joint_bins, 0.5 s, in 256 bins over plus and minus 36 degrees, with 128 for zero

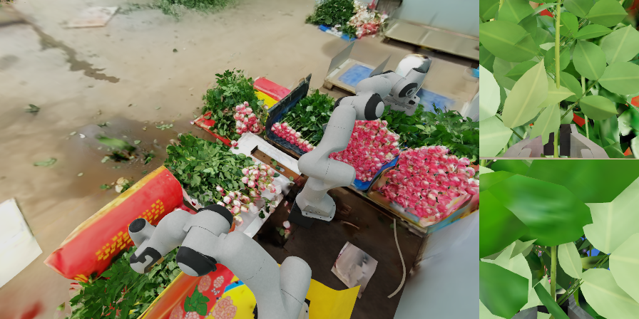R joints -85 47 -42 -69 28 105 25, -279 -961 350, -2 4 -100, -96 26 3, 5. L joints -5 46 10 -104 1 152 -29, 640 347 91, 3 14 -99, 97 -26 -1, 5. Camera 96 419 1251, 28 -55 -79, -89 -45 0

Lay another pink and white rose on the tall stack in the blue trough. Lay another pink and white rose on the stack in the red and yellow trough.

127 129 128 130 129 126 128 9 128 128 128 128 128 128 128 11
